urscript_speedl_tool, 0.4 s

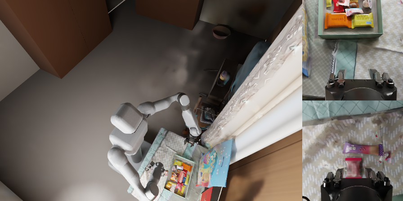R 65 1845 276, 1 100 0, 64 0 77, 49. L 388 1728 528, -10 98 -17, -92 -2 40, 56. Camera 1858, 0 84 54, 100 0 0

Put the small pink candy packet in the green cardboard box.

speedl(in_tool([-0.001, 0.002, -0.002, 0.00, 0.00, 0.00]), a=5) # right
rq_move(131) # right
speedl(in_tool([0.000, 0.000, 0.000, 0.00, 0.00, 0.00]), a=5) # left
rq_move(91) # left
